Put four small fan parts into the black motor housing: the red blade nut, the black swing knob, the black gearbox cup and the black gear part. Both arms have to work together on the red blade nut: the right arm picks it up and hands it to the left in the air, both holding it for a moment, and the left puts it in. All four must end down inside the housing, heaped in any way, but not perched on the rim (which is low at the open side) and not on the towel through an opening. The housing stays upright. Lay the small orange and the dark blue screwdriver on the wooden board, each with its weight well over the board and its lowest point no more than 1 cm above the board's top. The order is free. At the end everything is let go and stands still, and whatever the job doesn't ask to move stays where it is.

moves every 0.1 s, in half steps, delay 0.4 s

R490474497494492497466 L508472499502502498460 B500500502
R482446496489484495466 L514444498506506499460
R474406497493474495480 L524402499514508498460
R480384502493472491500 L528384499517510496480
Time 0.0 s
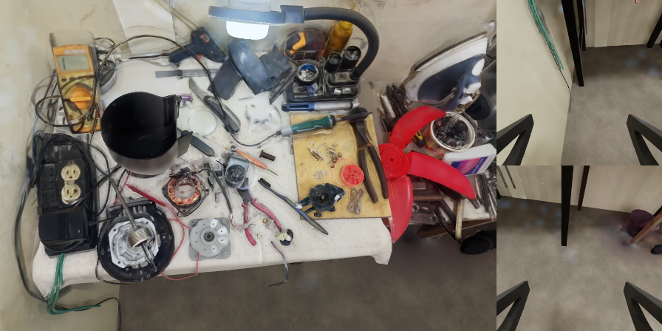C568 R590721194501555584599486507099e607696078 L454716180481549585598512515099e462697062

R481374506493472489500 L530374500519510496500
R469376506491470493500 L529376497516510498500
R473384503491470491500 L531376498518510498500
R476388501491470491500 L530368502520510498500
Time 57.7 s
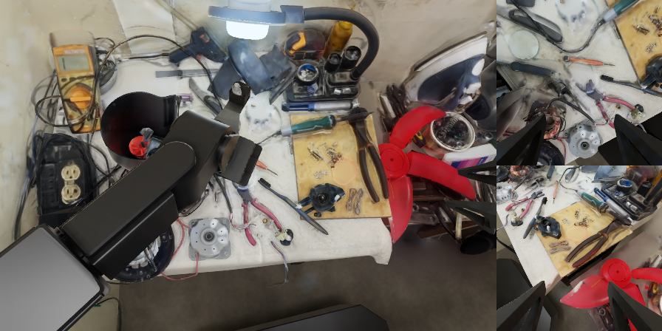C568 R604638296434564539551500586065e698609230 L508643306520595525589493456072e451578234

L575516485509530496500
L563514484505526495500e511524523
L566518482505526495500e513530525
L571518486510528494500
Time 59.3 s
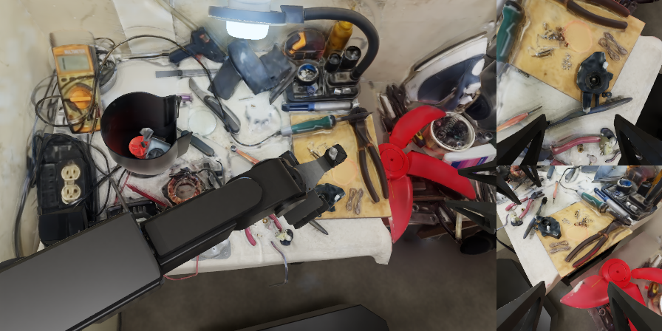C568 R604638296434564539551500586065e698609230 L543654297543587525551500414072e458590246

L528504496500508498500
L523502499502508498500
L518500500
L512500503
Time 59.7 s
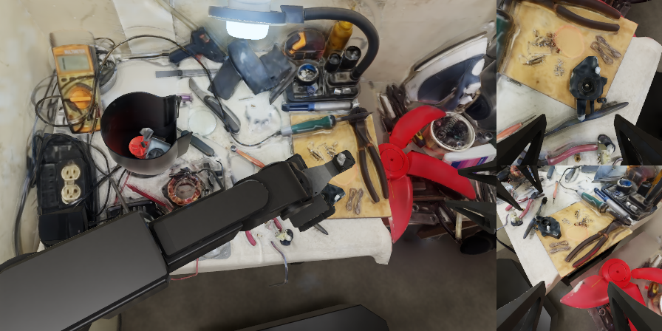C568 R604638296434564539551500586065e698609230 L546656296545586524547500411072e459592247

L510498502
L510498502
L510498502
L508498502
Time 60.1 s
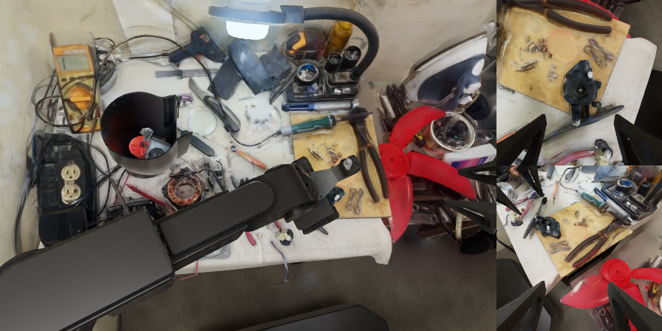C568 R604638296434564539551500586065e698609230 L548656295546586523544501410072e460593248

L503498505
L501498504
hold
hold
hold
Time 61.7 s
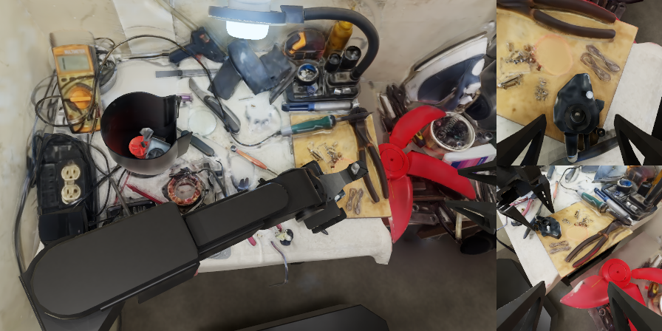C568 R604638296434564539551500586065e698609231 L555667298548585523542500409072e466600253

L497496503
L497496505
L495496505
L495496505502498500473
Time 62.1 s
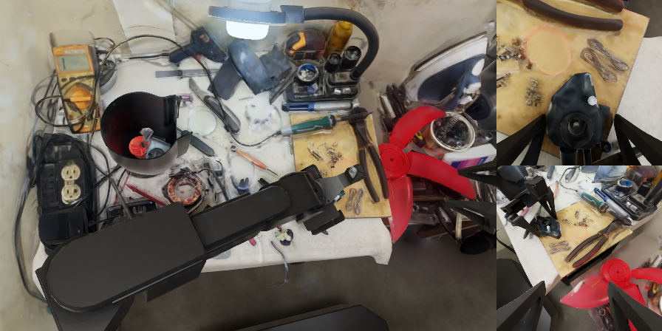C568 R604638296434564539551500586065e698609231 L556671298548585522542500409072e467603255

L497496503502498500473
L498496501500500500485
L498496500500500500491
L498498501500500500491
L500498500500500500491
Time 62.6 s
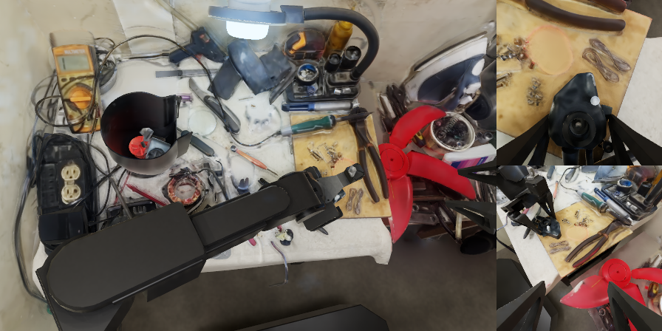C568 R604638296434564539551500586065e698609231 L555671299547585523543500410054e467603255

L509494506
L518490512
L523480516
L524470512
L508436510
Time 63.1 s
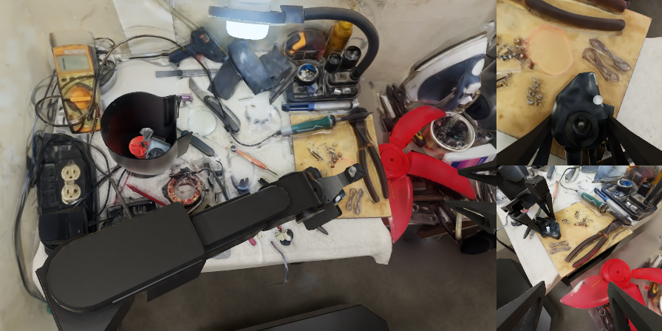C568 R604638296434564539551500586065e698609231 L555671299547585523543500410054e468603255

L495406511
L466394506
L437402496e439462453
L446444494e451486464
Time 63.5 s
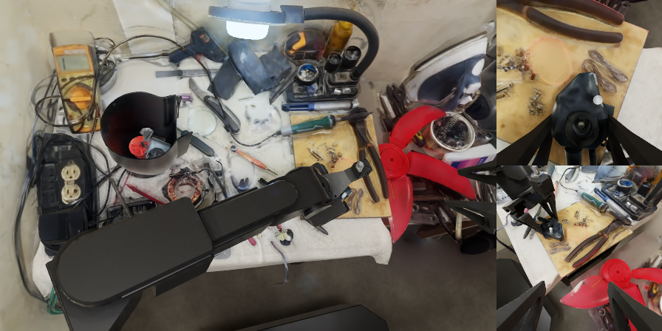C568 R604638296434564539551500586065e698609230 L558667300547586521543498410054e469601255

L485478494
L511498488
L511498486
L508498492
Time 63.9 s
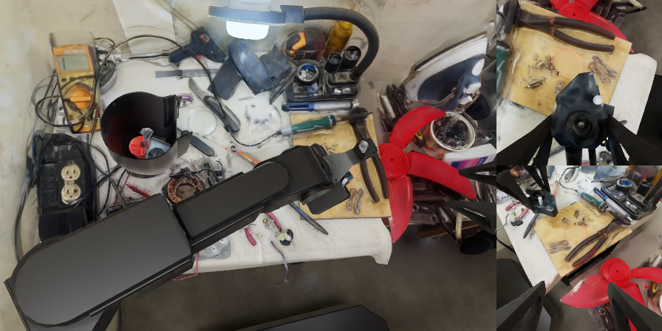C568 R604638296434564539551500586065e698609230 L549649302547585524545500411054e464594251

L503498497
hold
hold
hold
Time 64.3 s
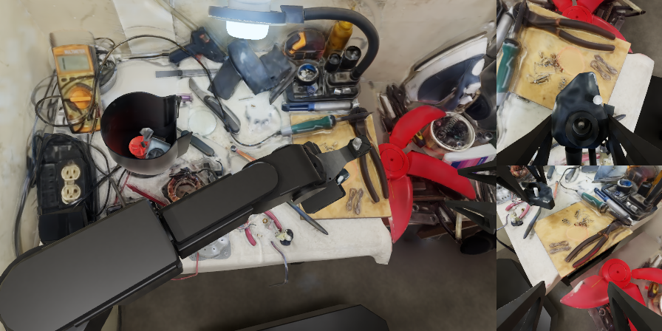C568 R604638296434564539551500586065e698609231 L550649300548585523544500410054e462594249

hold
L472490508497492505490
L443482516493484511490
L450482519498486508490
L439482525497482505490
L426486526491478510490
L411476537495474511490
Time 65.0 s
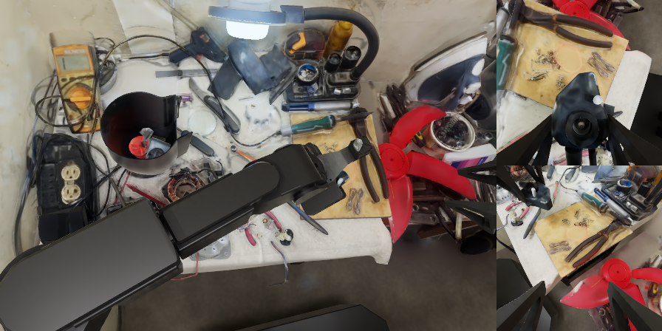C568 R604638296434564539551500586065e698609231 L548648300544587521545499411054e461592249

L435478532499480506490e478496481
L436482528496480507490e479500483
L430482527494478509490
L414478534494472509490
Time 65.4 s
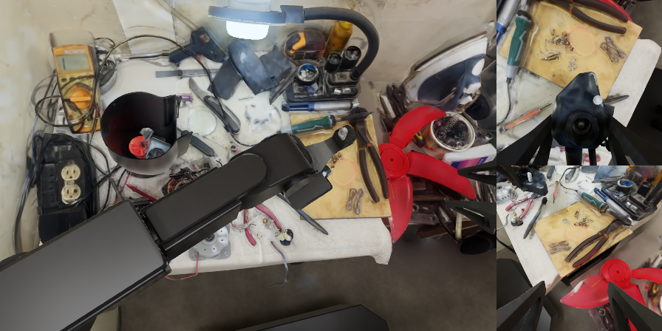C568 R604638296434564539551500586065e698609231 L537645302536591521554499416054e459589246

L434480530499478504490
L436478528499480506490
L427482524493478511490
L412474533495474511490
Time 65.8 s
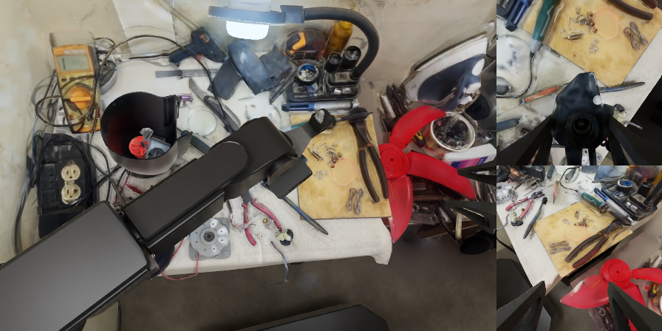C568 R604638296434564539551500586065e698609231 L527642305526594520563499423054e457587243

L433478525499480506490
L433482523497478505490e497470485
L423484521492476508490e503464486
L406472534495474513490
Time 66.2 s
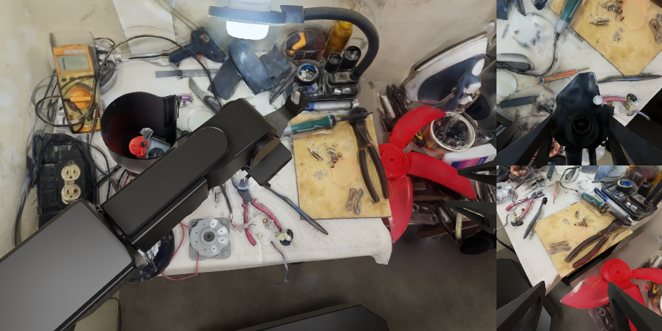C568 R604638296434564539551500586065e698609231 L516638309518596520571501430054e455583241

L437482524499480506490
L439486523499480506490
L423488521493480511490e512470494
L407482530495476511490e515464495
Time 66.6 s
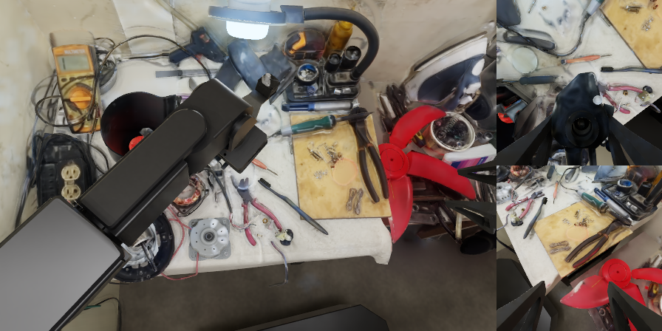C568 R604638296434564539551500586065e698609231 L504635312509598517579503438054e456578239

L433480525500480510490
L444490522499484506490
L435496522494484507490
L416494528494478509490e520486511
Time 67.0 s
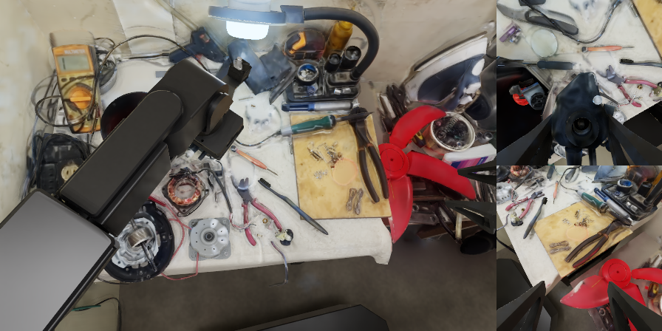C568 R604638296434564539551500586065e698609231 L492633314501599513585506448054e457574238

L437498522499482506490e521482509
L435496522500484510490
L431496521496484509490
L420502527496478509490
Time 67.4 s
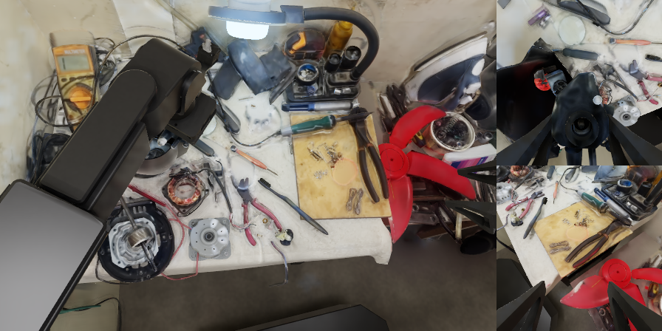C568 R604638296434564539551500586065e698609231 L482632317497600509589507455054e459571239

L431534521498482508490
L445566514497486505490
L469588503493492503490
L480578499495496503490
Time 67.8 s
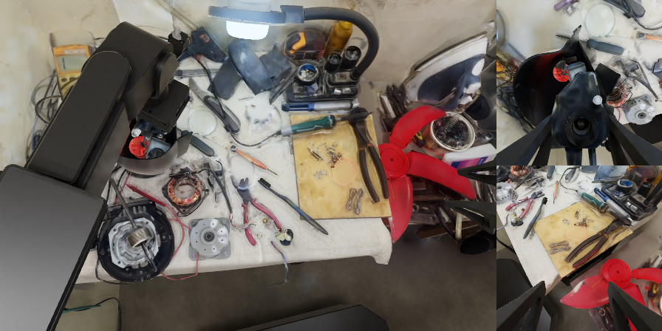C568 R604638296434564539551500586065e698609231 L471629321489599507592512463054e462571241

L490558500
L492536498
L491538496e489528504
L493540496e487530503
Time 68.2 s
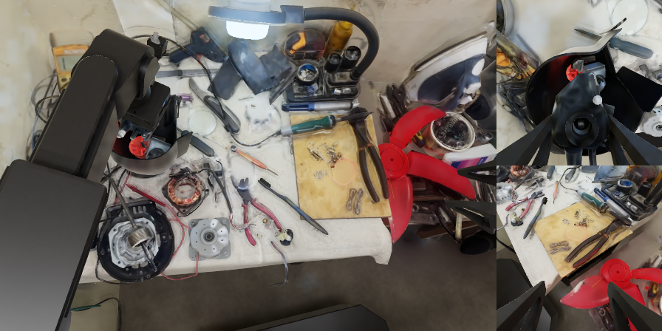C568 R604638296434564539551500586065e698609231 L465640323487599505593514467054e463575243

L499546494
L491536494
L489528495
L489530495
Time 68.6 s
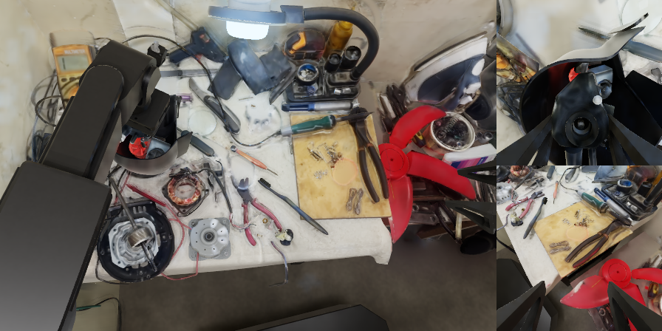C568 R604638296434564539551500586065e698609231 L465645323485599505593515467054e462578244

L487534493
L489534493
L487528493
L487522493498496500514
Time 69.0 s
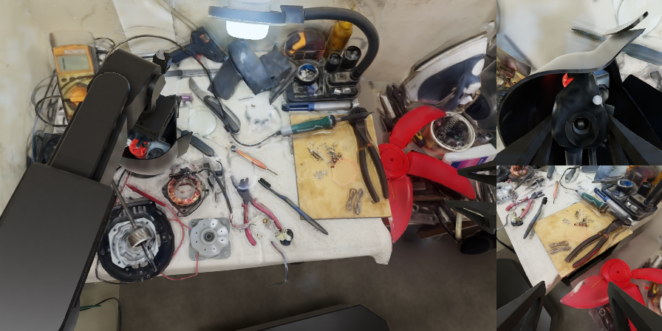C568 R604638296434564539551500586065e698609231 L465648323486599505593515467054e462580245

L487518493498496500511
L487518493498498500508
L487518493
L487518493
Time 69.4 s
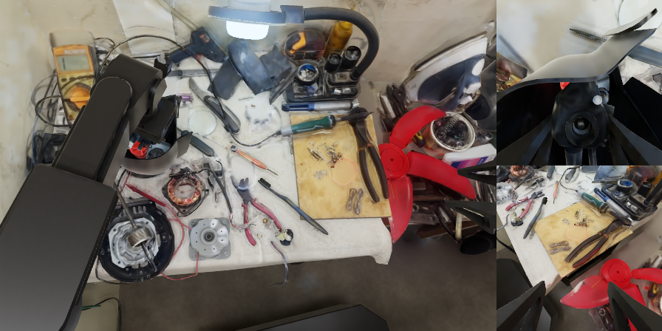C568 R604638296434564539551500586065e698609231 L465650323486599505593515467056e462582246

L489514493
L493506496
hold
hold
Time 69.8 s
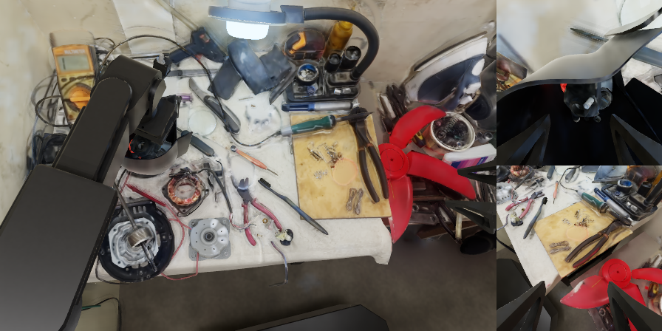C568 R604638296434564539551500586065e698609231 L464652323486599504593515468063e461582246

hold
hold
R472508508499500498471 L500474500
R445516516495500495471 L500446500
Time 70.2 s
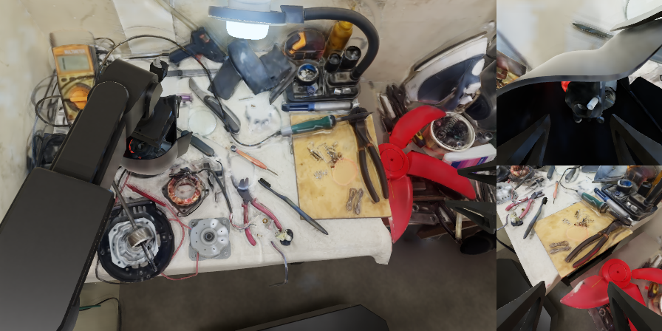C568 R604638296434564539551500586065e698611232 L463653322486599504594515468063e461583245

R441504507498494501484 L501450504
R441502505500494500500 L503436507509496498500
R444512514498500491500 L504424501509492496500
R413510511497494497500 L507412495509494496500
R411514511497494497500 L512434491513492495500
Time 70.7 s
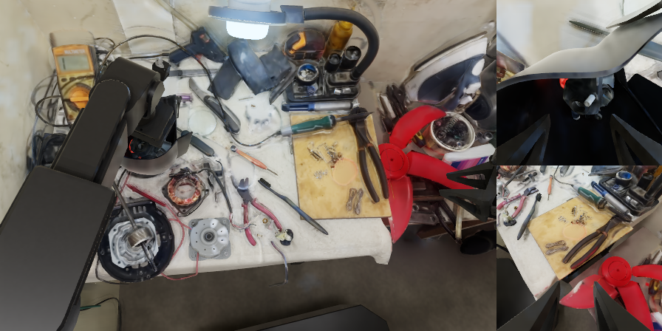C568 R597640298435567537551502586034e694616239 L464650322486599503593514467063e461581245

R424514518497498493500 L514462483516488491500
R424514520495498495500 L517482471514488491500
R424514520495498495500 L523484470514488491500
R425514522495498493500 L529478474516492491500
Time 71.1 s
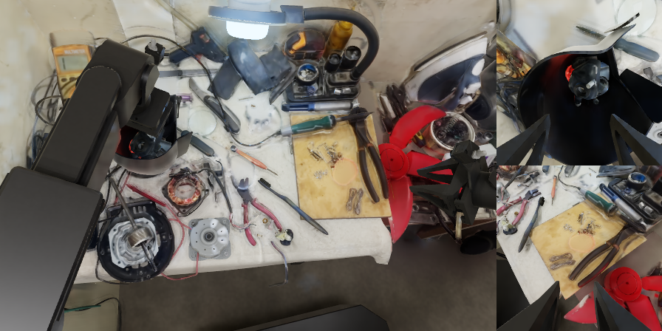C568 R586644301441572536552500585035e685624252 L465638322487599508596514475063e458577241

R425514522495498495500 L529480474516492491500
R425514524495500495500 L525478473516490491500
R427518522494500492500 L523474472516490491500
R425516522495500493500 L524468475516490491500
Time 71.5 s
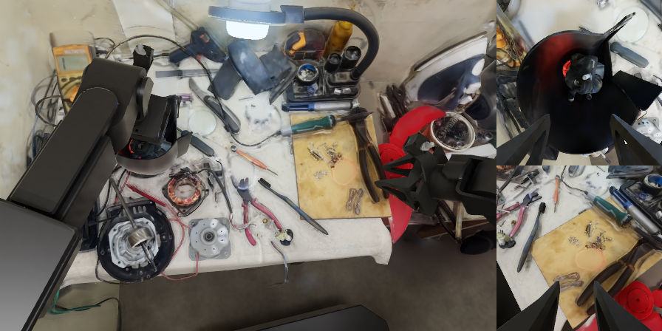C568 R572647304444576533552500586035e672630265 L467638317491598517599511487063e452575234

R427514522496500491500 L524458475516490491500
R427516522494500490500e424474544 L524452475514490491500
R425514524495502493500e423468542 L522446476516490491500
R429514525496502491500 L516462485512494494500
